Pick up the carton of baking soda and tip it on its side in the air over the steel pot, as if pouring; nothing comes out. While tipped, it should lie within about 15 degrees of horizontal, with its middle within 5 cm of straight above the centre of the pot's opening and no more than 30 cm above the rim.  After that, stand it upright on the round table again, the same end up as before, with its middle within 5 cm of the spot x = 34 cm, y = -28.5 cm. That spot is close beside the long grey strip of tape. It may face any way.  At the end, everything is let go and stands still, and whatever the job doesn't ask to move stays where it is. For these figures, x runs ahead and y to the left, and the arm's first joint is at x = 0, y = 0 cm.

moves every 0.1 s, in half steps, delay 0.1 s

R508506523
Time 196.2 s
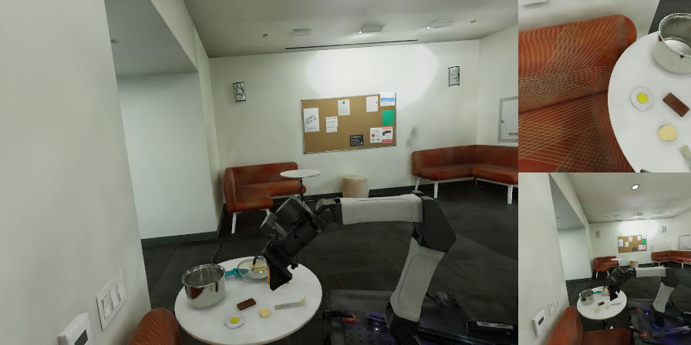C508 R501607429428567516521500598073

R516510545500500503500
R525518569501500506500
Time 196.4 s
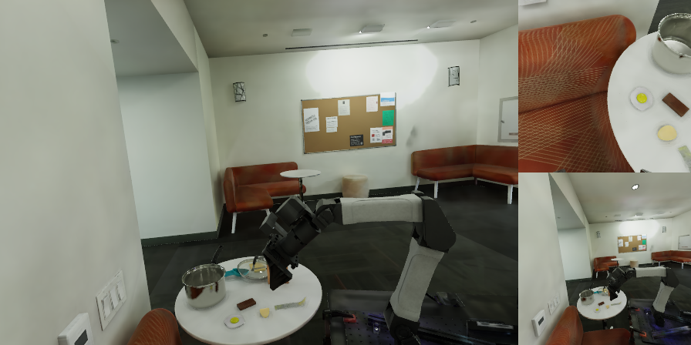C508 R501607431427566517523500597073

R531528578501498506500
R534542571500492503500
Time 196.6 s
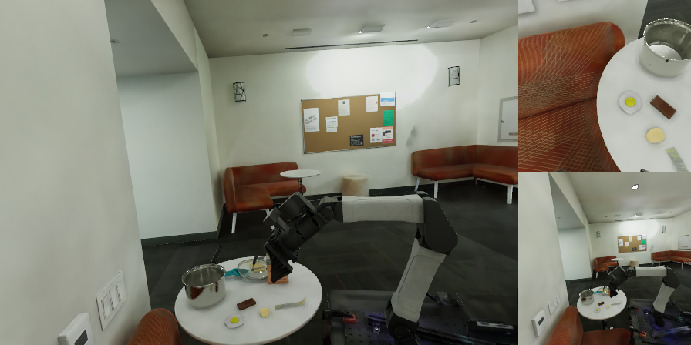C508 R504606440425563521526500596073

R531550566500488500500
R529552564500488500500
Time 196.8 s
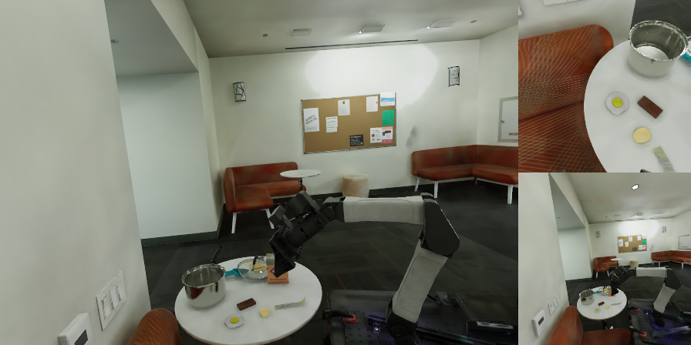C508 R506608446424562522527500596073

R527548563499486502500
R525548564499488502500
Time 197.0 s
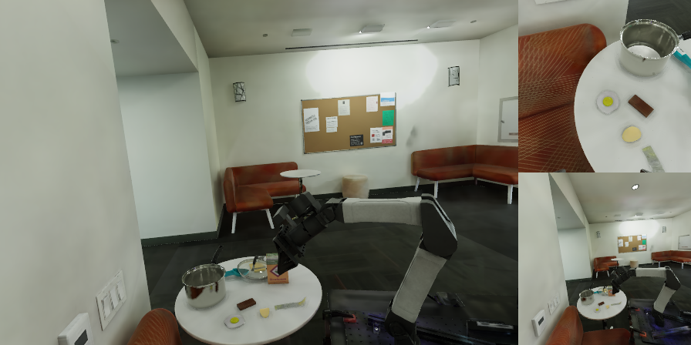C508 R510608455423559523528499596073

R523552565499486502500
R521562566496486499500
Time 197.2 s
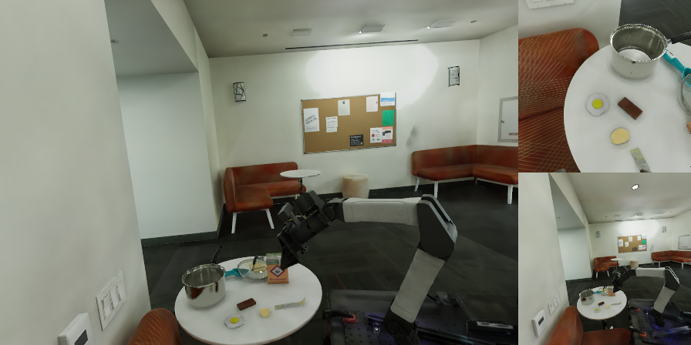C508 R511608459421557523527498596073

R522570567493488500500
R524570568493488500500
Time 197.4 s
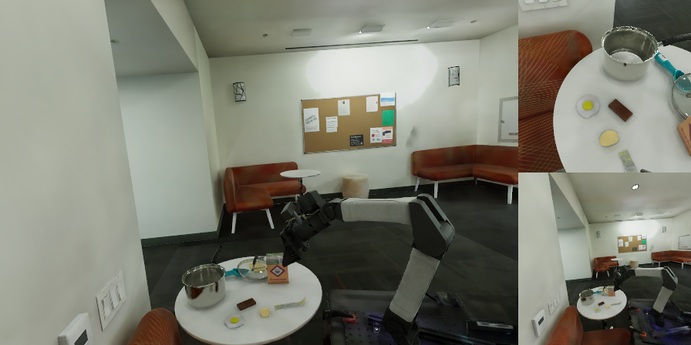C508 R513610466421556523527499596073

R523566565494488501500
R523562565495488504500
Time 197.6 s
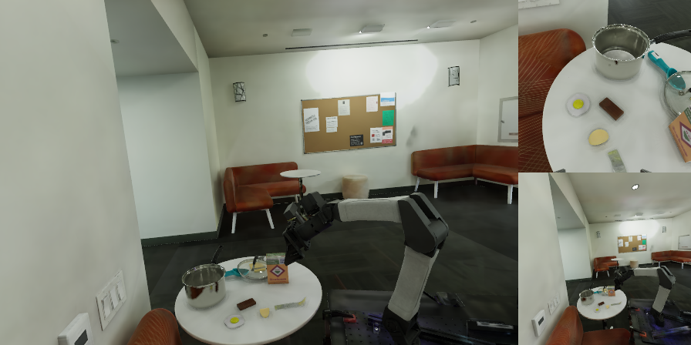C508 R516613473420556523527499596073

R522558567495488504500
R521552568496490505500
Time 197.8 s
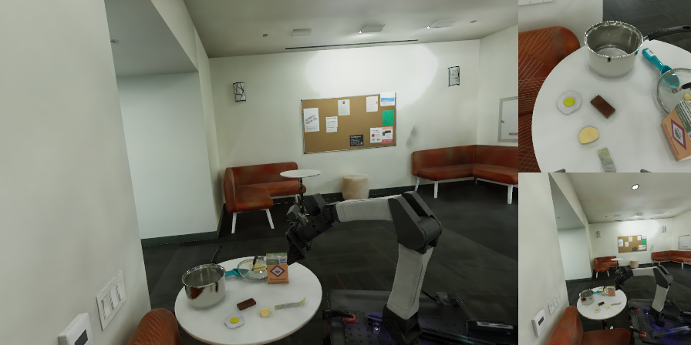C508 R518617479419555522526500596073

R519546572498490506500
R517536578501490508500
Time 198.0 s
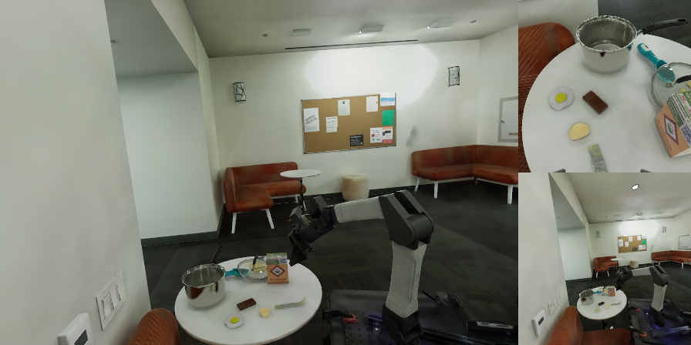C508 R521621486419555520526502597073

R514528581503490510500
R516530582503492510500
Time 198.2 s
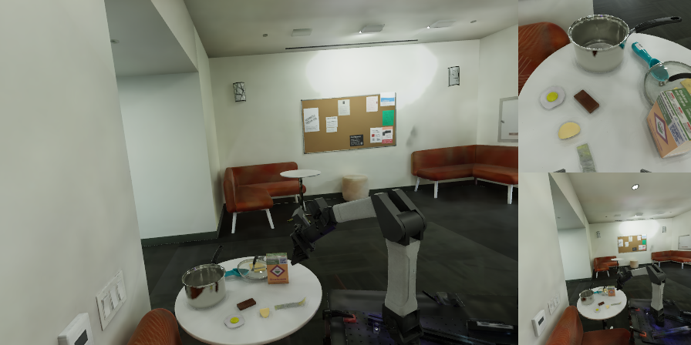C508 R522622491418553521526502597073

R517536580501492508500
R518540579501492508500
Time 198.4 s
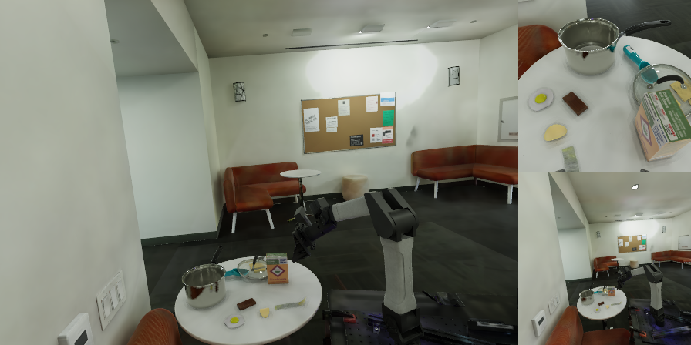C508 R524624500416550521525502597073

R518544579500494507500
R517546578498494509500
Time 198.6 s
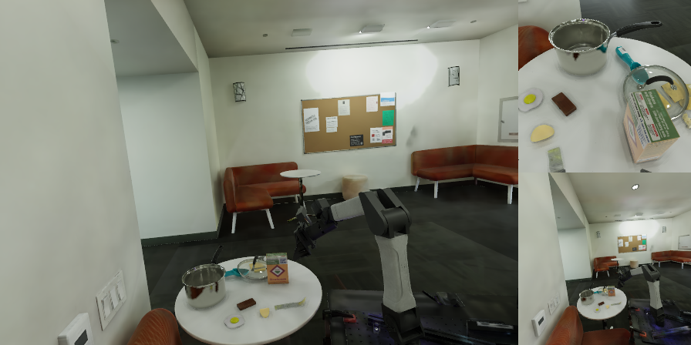C508 R526625505416549521525501597073

R514546571498494509500
R509540552498494506500
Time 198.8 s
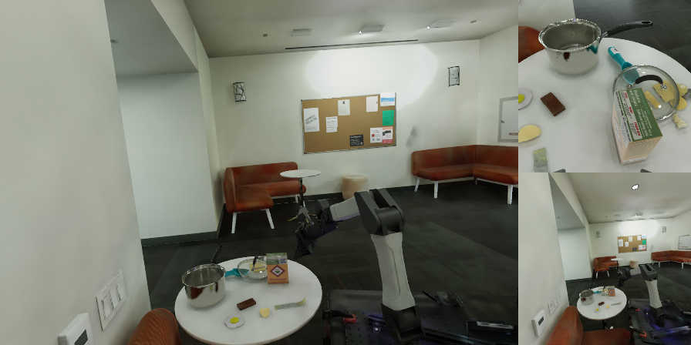C508 R527628511414547521525502597073

R506540539498494506500
R499540532498494506500
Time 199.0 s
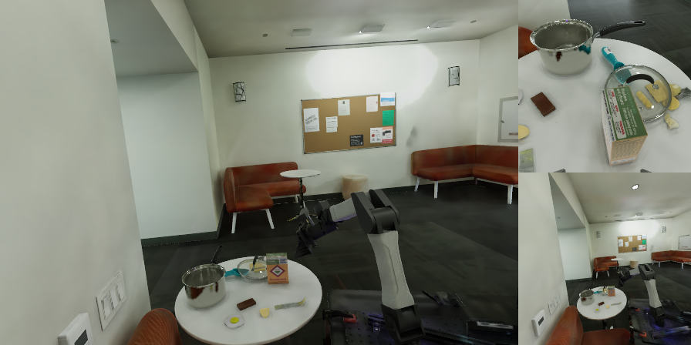C508 R527629515414546521524501597073

R499542532496496505500
R500546530
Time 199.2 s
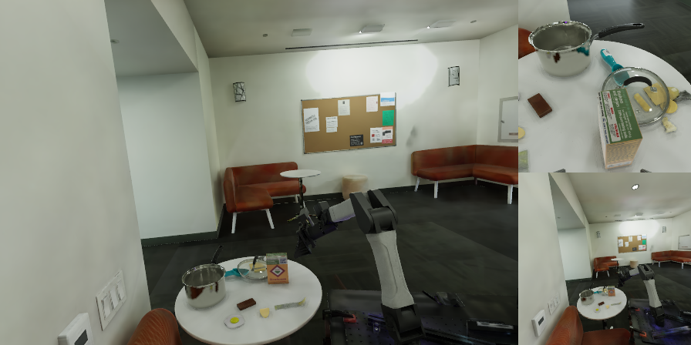C508 R527630517413545520523501597073

R504544525
R503540522496498502500
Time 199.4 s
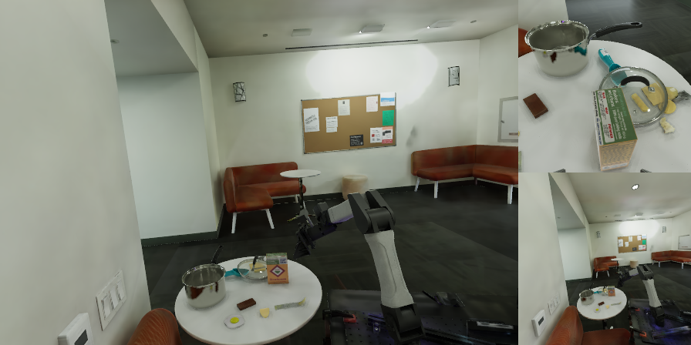C508 R526632519413545520523501597073

R504536518
R504538518
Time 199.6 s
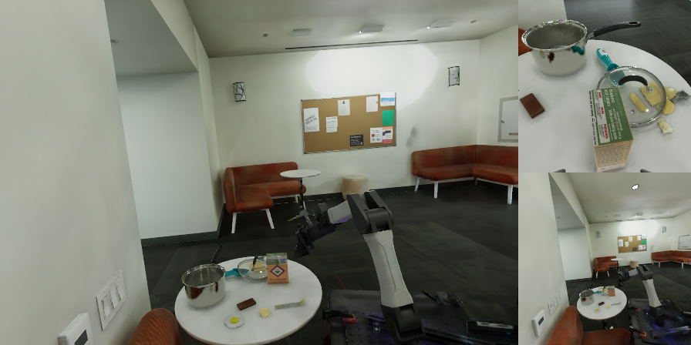C508 R526632520413544520523501597073

R504540518496498502500
R505540516
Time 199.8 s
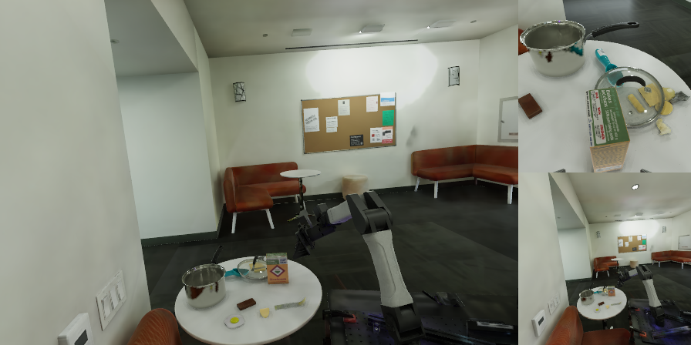C508 R526633522412544520523500597073

R506538512493498502500
R507534508494500501500
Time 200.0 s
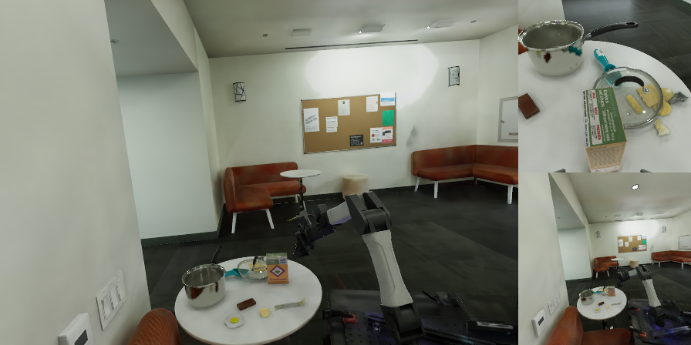C508 R526634522412543520523501597073

R506530505
R506530502494500501500
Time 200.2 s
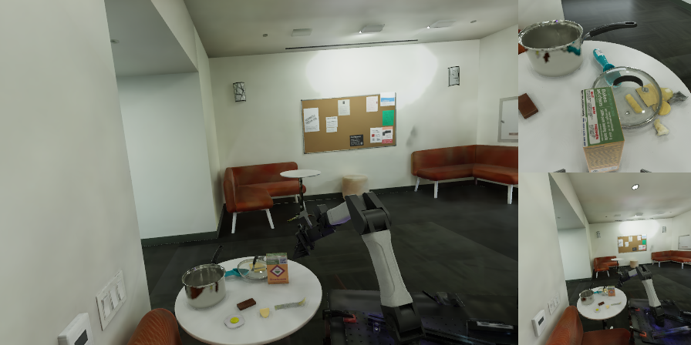C508 R526634523412543521523500597073

R506532499493500500500
R506532499492500501500
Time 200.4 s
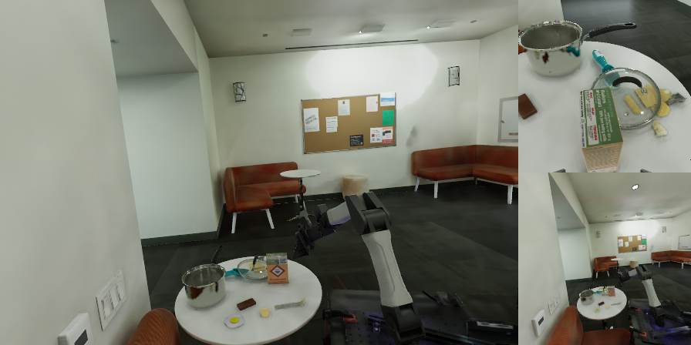C508 R526634523412543521523500597073

R506532499492500501500
R505526496493500500500
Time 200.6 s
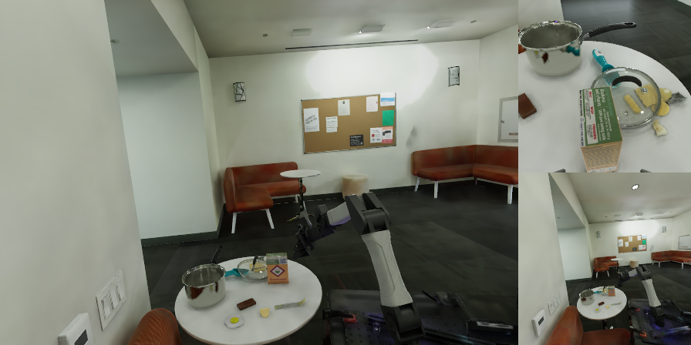C508 R526636524412543520523501597073

R504516495
R499506494
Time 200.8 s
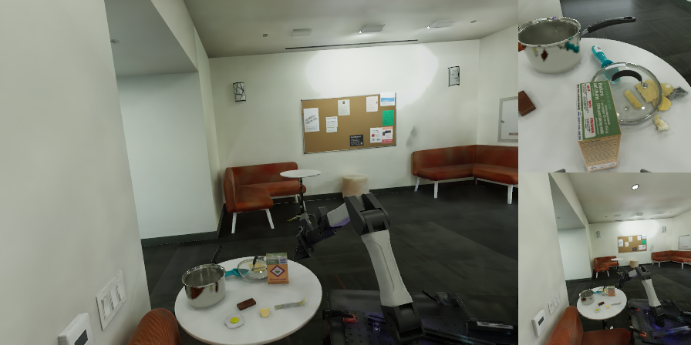C508 R527637524412543520523502597073

R499504494
R499504494
R499504494
R499504494
R499504494
R499504494
R499504494
R498502496
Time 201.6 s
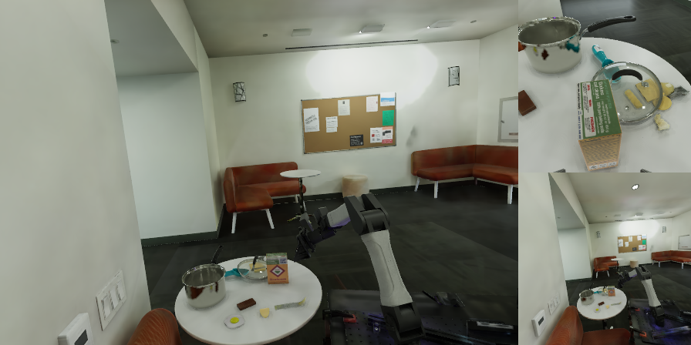C508 R527638523412543519523503597073

hold
hold
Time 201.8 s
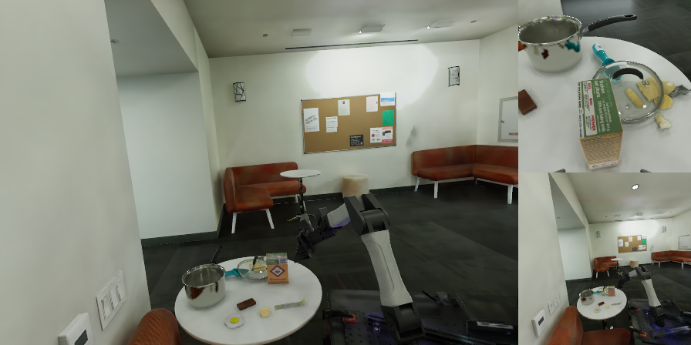C508 R527638523412543519523503597073

hold
R488502503500496500500
R475504506503494500500
R466510509503492500500
R456512515503490500500
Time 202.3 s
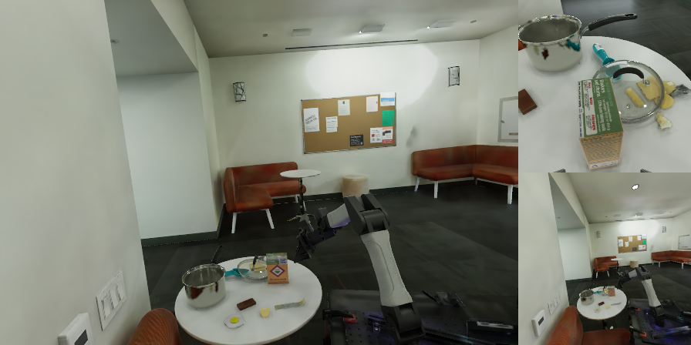C508 R525640523412544517521504598073

R450508520504490501500
R452502521504490501500
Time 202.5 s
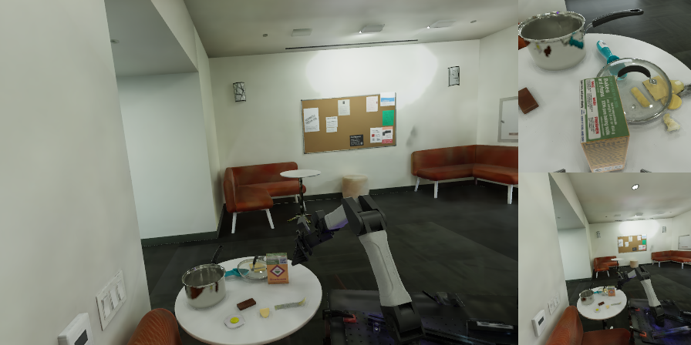C508 R522642523412544515519505598073

R454500521506490502500
R456502519506492502500
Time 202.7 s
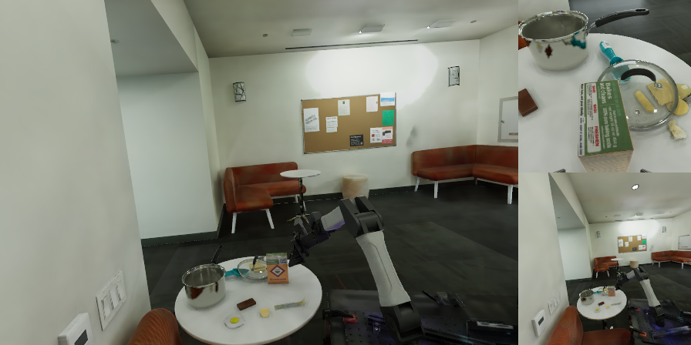C508 R519643524411544513517504598073

R451508515504490501500
R445512516504490501500
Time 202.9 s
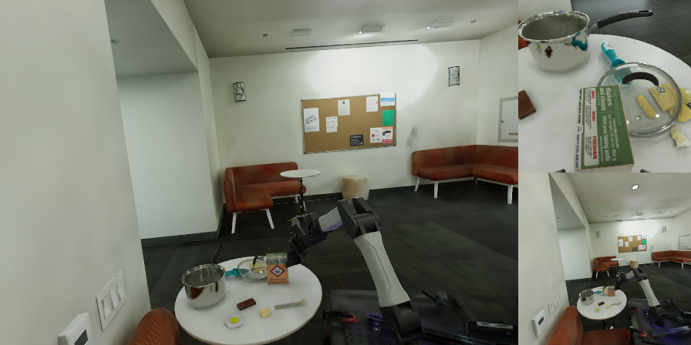C508 R517644524411544511515504599073

R442512517504488501500
R445510513504490501500
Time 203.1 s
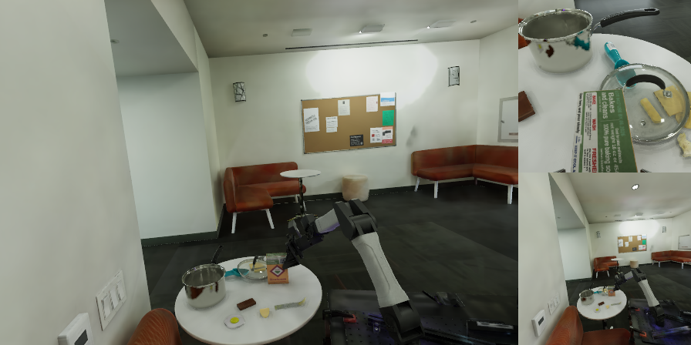C508 R512646525411544509512504599073

R456508512504492501500
R464504511504494501500
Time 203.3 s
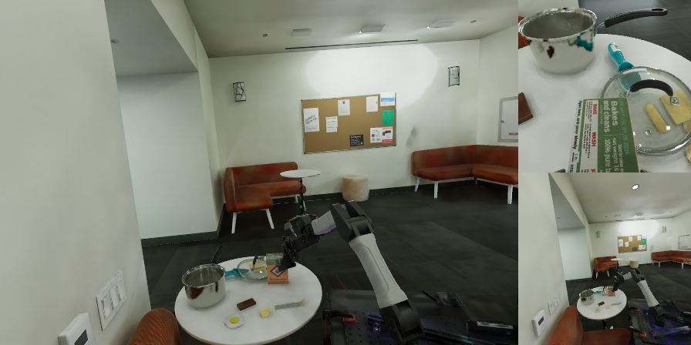C508 R509648525410544507509504600073

R478498513504496501460
R486492515504498501460
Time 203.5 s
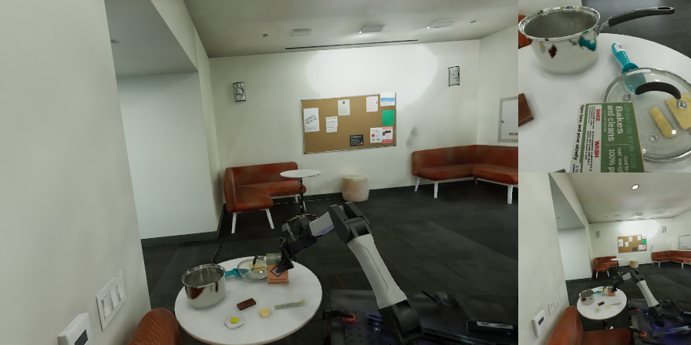C508 R507649525410544505508504600059

R490490513504498501471
R492492511502500501483
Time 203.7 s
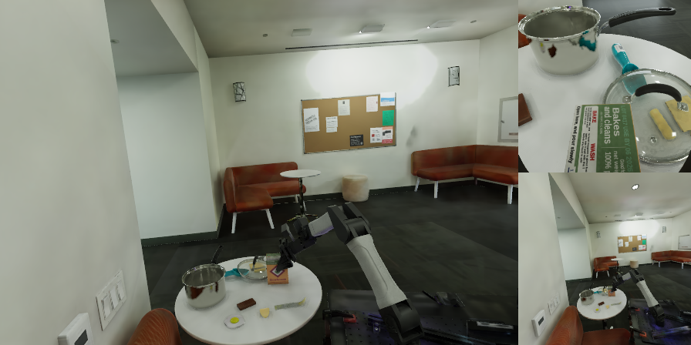C508 R507649525410544505508503600048

R492490511502500501483
R492490511502500501483
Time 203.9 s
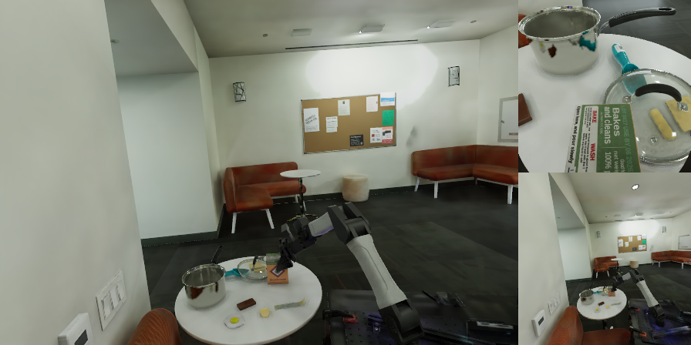C508 R507649525410544505508503600048

R493480510
R494470508
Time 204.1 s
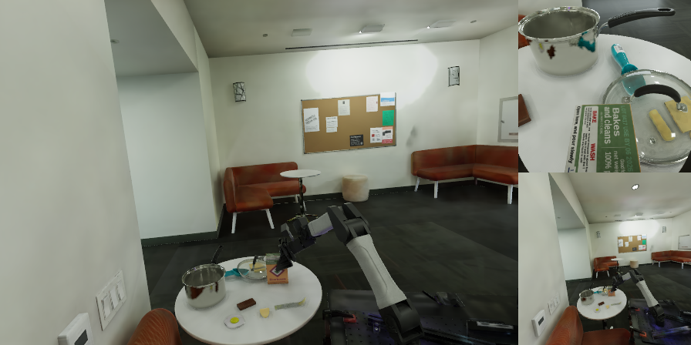C508 R506649526410544505508504600048

R494438505
R492406504
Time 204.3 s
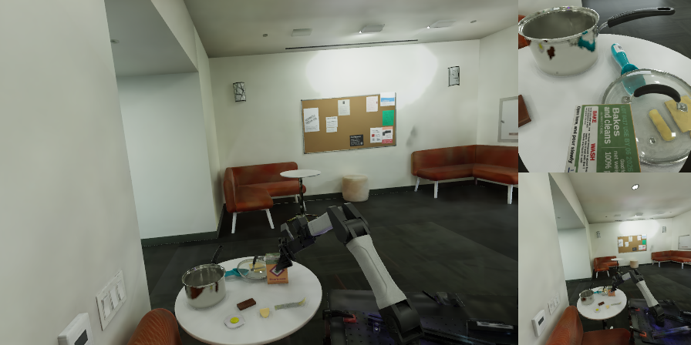C508 R507648526411545505508505600048

R488374503508500503490
R482346504511498506490
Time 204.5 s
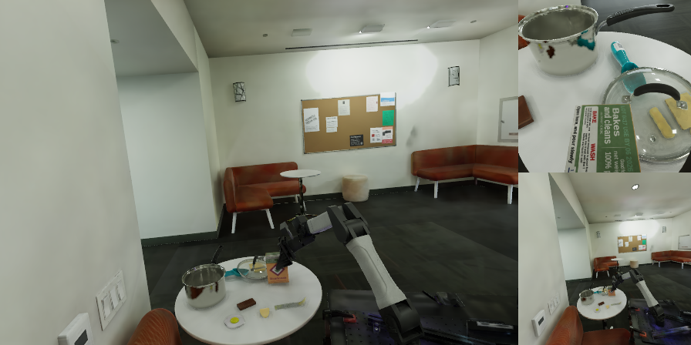C508 R507645526412547504509507599048

R473330500511498508490
R478356496511498508490
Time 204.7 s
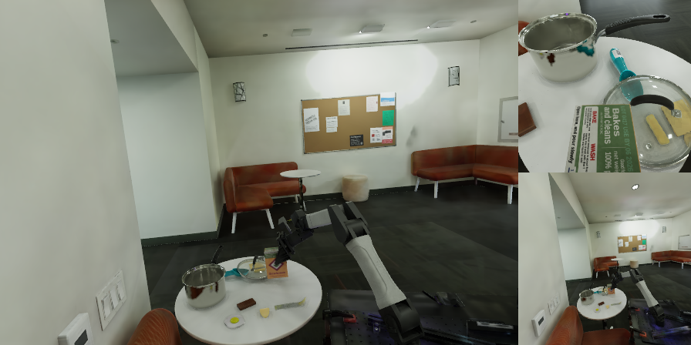C508 R505635527412547505508505600048

R477358490508498509490
R486396485505498506490
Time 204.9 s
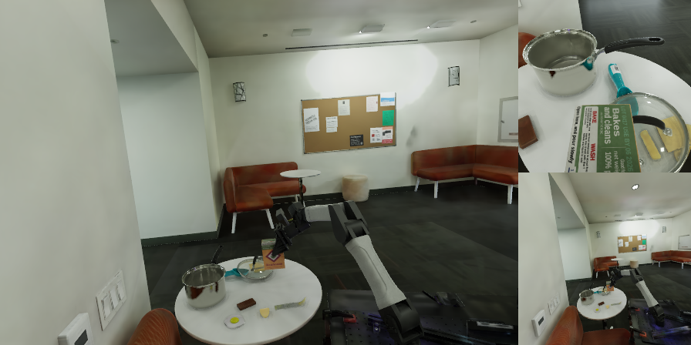C508 R503629527412546505508505600048

R492414487505500506490
R495436494507500508490
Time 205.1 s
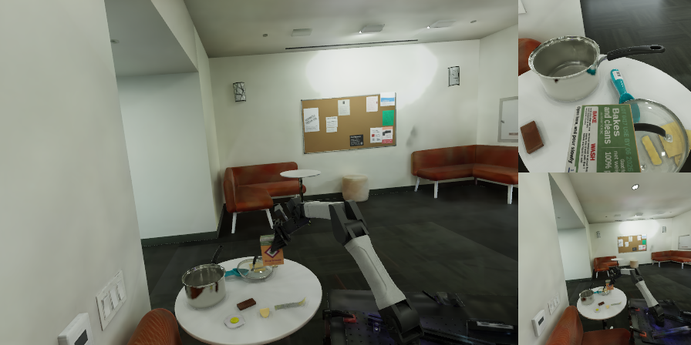C508 R502626527411546505508504600048

R498446493505500506490
R496444495507500508490
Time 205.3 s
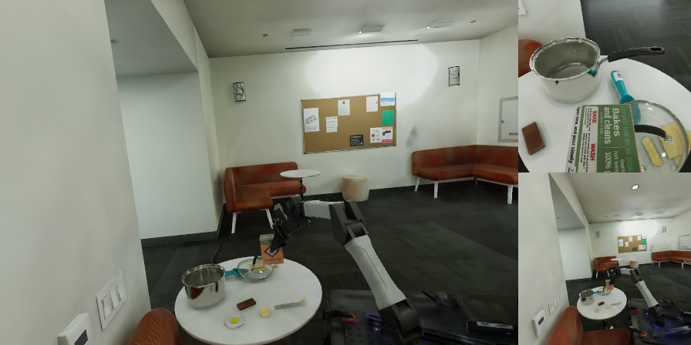C508 R503627526412547504508506599048

R496442499508500509490
R494442501511500508490
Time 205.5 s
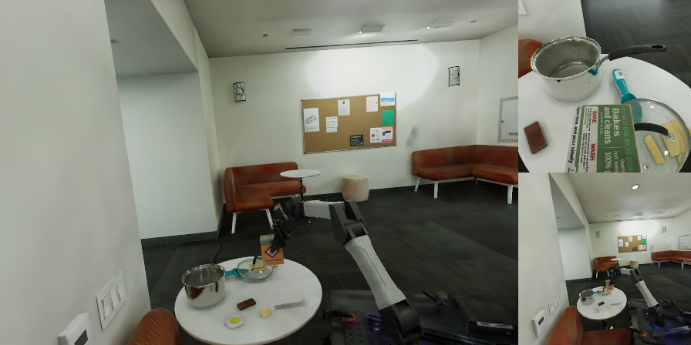C508 R503627526412547504508507599048

R494444501511498508490
R494444501512498507490
